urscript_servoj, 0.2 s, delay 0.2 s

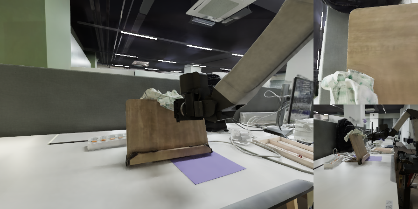R joints 15 102 49 42 45 91, 496 39 222, 85 -51 -13, -17 -3 -98, 7. Camera 43 312 292, 92 -38 -10, -38 -92 5
servoj([0.2602, 1.7762, 0.8465, 0.7405, 0.7894, 1.5905])
rq_move(231)

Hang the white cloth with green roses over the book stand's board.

servoj([0.2560, 1.8680, 0.8253, 0.8538, 0.7834, 1.6050])
rq_move(255)
